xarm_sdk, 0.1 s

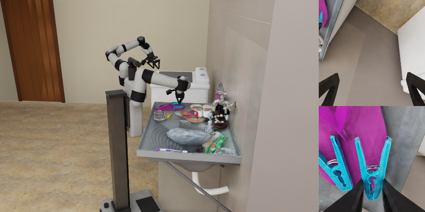R 445 92 44, 4 10 -99, 35 93 11, 23. L 340 339 288, 38 -8 -92, -11 99 -13, 89. Base. Camera -534 -1819 792, 36 87 -34, 92 -39 0
right.set_servo_cartesian([445.4, 92.1, 44.0, 173.7, 0.3, 159.5])
right.set_gripper_position(220)
left.set_servo_cartesian([340.2, 338.7, 288.1, -171.9, 21.4, -170.8])
left.set_gripper_position(842)
base.move(0.0, 0.0, 0.0)

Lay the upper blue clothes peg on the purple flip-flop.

right.set_servo_cartesian([445.0, 91.1, 37.0, 173.7, 0.2, 159.4])
right.set_gripper_position(121)
left.set_servo_cartesian([340.1, 338.7, 287.9, -171.9, 21.4, -170.9])
